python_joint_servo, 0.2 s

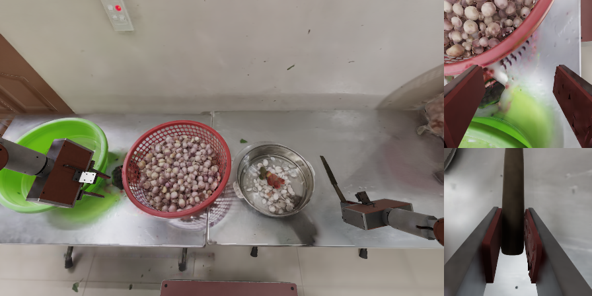R joints 110 -68 -93 -82 32 74 -11, 517 -400 74, 45 16 -88, 21 -98 -7, 15. L joints -115 -74 110 -101 -40 106 65, 528 372 217, 9 -30 -95, -99 8 -12, 50. Camera 303 3 796, 52 3 -85, 1 -100 -2
right.servo_j([1.922, -1.188, -1.630, -1.434, 0.559, 1.299, -0.197])
right.gripper.move(0.015)
left.servo_j([-2.009, -1.293, 1.913, -1.757, -0.690, 1.843, 1.138])
left.gripper.move(0.050)

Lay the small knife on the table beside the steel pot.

right.servo_j([1.902, -1.199, -1.642, -1.346, 0.569, 1.198, -0.241])
right.gripper.move(0.000)
left.servo_j([-1.998, -1.253, 1.900, -1.750, -0.682, 1.825, 1.179])
